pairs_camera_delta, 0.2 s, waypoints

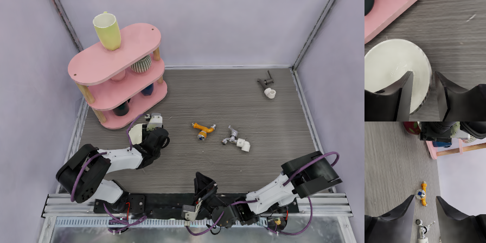R 54 217 869, -70 -50 52, 9 -77 -63, 32. L -141 58 1052, -13 -50 86, 98 3 17, 31. Camera 991, -2 -52 -86

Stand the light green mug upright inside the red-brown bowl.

R: position x=+0 y=+0 z=+0 grip=+1 | L: position x=+1 y=-16 z=-43 rotation rx=+1.8 ry=-0.1 rz=+0.0 grip=+8
